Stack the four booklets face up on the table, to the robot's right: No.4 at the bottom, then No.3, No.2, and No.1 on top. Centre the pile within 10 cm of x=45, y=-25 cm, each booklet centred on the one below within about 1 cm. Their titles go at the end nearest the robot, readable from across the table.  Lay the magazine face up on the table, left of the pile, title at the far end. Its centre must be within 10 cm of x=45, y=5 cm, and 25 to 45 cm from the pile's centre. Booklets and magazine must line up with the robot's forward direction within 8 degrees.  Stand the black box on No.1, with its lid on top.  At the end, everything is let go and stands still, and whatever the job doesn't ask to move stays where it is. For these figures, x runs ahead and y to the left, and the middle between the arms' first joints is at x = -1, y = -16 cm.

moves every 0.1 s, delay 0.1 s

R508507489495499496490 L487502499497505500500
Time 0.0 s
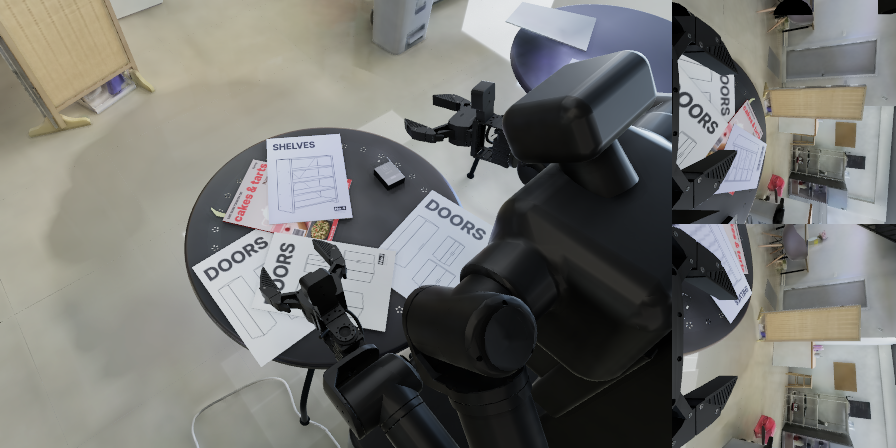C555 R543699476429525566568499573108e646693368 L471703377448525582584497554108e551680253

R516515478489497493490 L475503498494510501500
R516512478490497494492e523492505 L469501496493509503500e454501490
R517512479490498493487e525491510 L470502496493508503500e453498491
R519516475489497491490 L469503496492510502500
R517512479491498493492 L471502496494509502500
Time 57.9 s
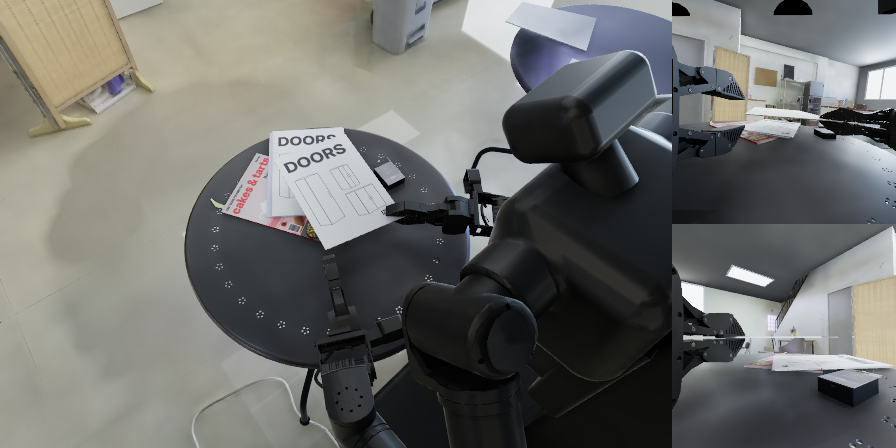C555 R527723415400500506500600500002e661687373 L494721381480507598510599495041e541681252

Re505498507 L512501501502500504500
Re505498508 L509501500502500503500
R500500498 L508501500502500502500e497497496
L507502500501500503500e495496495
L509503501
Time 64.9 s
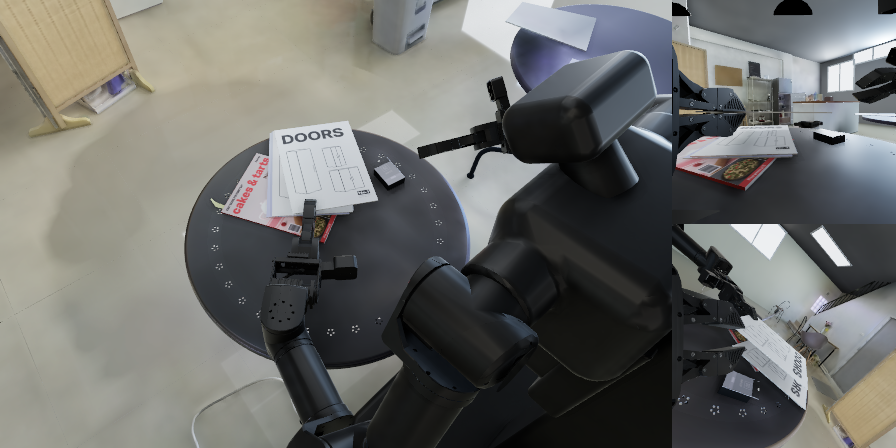C555 R547710451404526488511572568030e676666409 L480721424508509599498600491002e502692286

R501497516508497498500 L480504516497504501499
R502499520511496497500 L479509520496508500499
R502497524512495497500 L470505525497508501499
R502498527514495496500 L476511518498505501499
R502498532518494495500 L485519511498502500499
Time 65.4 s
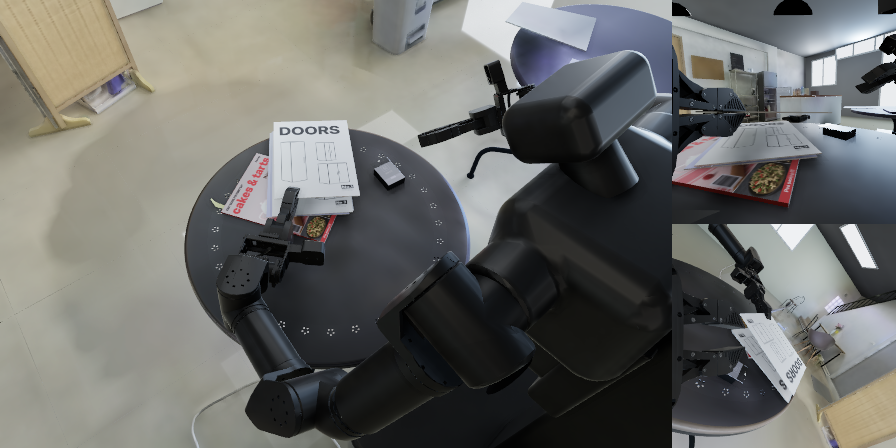C555 R548709459407533487510560580030e675662416 L472723433518513597496599488002e490687301

R502496535519493495500 L493516503
R503496535518493495500 L495506500
R503497535518493495500 L497502499
R503497535518493495500 L497502499
R502497535518494495500 L497502499
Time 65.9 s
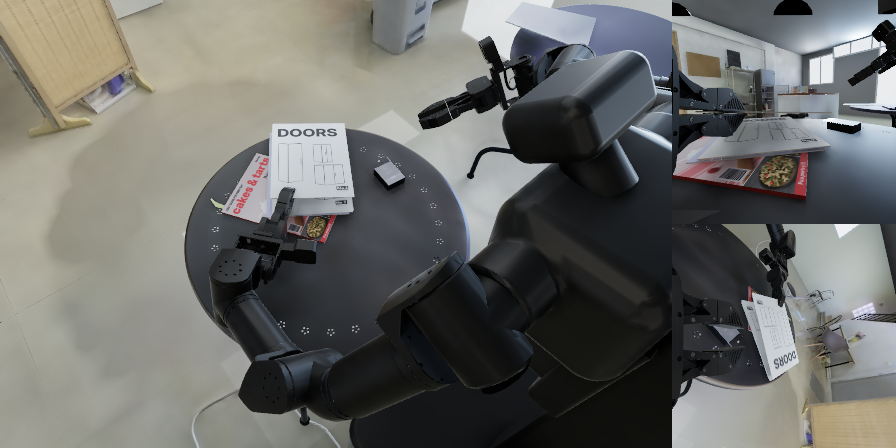C555 R551709478413548488502527596030e670656427 L470727435520514597496599486002e487685308

R502496535518494495500 L497502499
R502498532517494495500 L498501499
R502500528514495496500 L498501499
R501501522511495497500
R500500512506498498500
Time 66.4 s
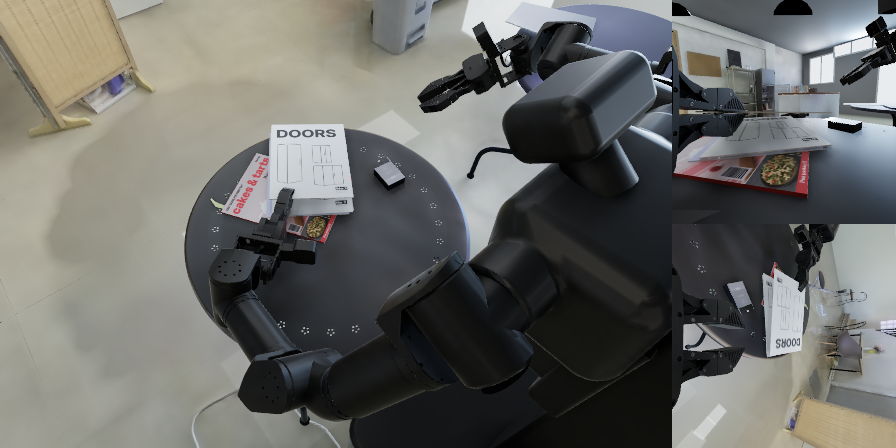C555 R553709492419558494493500600030e666654433 L470727435519515597496599486002e487685308

R500501509505499499500
R501503509506497499500
R501503510505497499500
R500502509504499499500
R500501508504499499500
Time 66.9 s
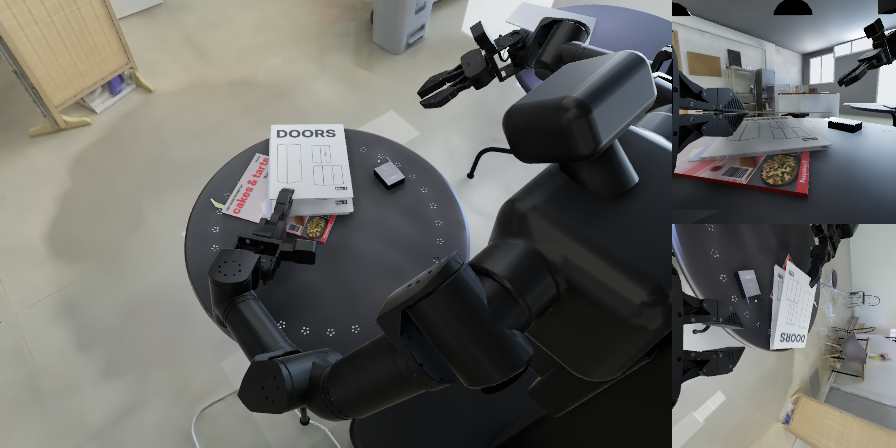C555 R553710496420560497490492599030e664654434 L470727435519515597496599486002e487685308

R500501507504498499500
R500502507504498499500
R500502507503499499500
R500501504
hold
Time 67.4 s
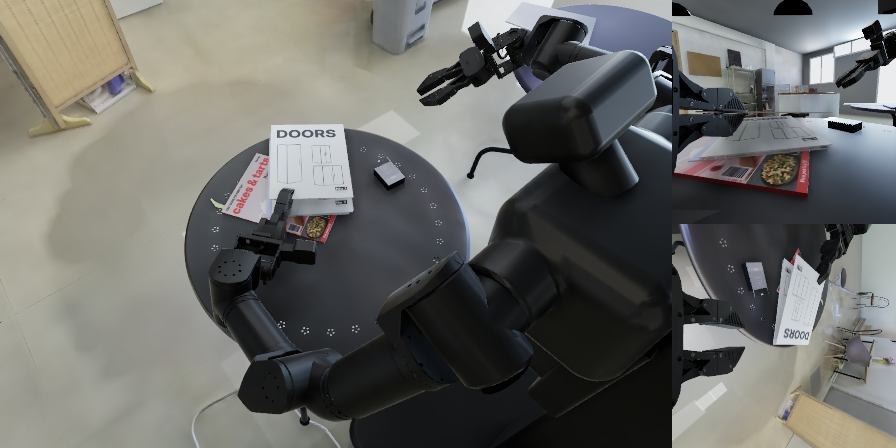C555 R553711500421562499488486598030e662655435 L470727435519515597496599486002e487685308

hold
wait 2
L501501506
L501502511
L502502511500500501499
L500503506
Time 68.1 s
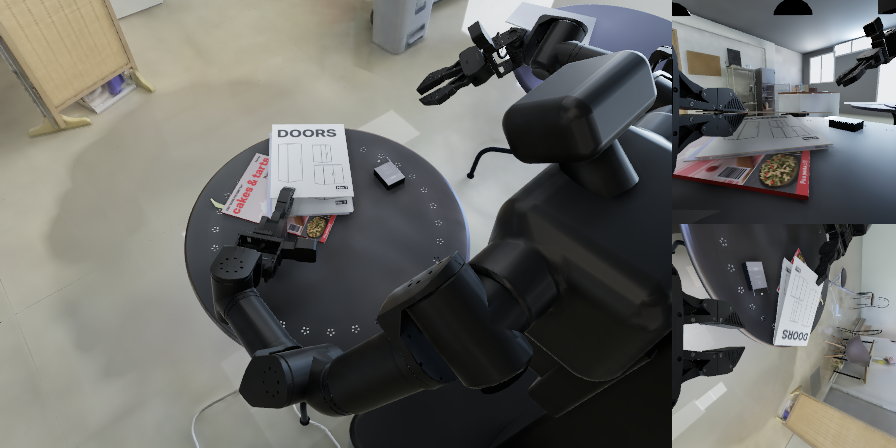C555 R553711500421562499488486598030e662655435 L470728437519515597496599486002e487685310

L500502502500500500514
L500500502500500500511
L501498502500500500508
L501499501
L501498501
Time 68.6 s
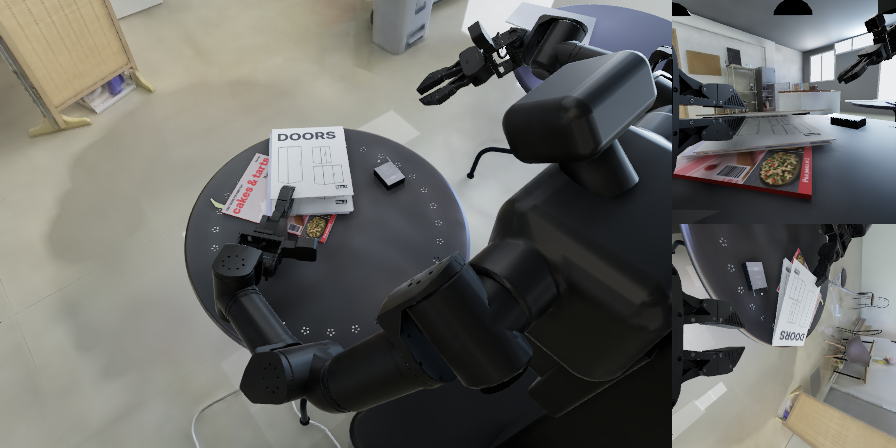C555 R553711500421562499488486598030e662655435 L470729438519516597495599485011e487685311

L501498501
hold
L500503501493500502509
L500508501485500504509
L499504501483500506513
L499504500482500506509
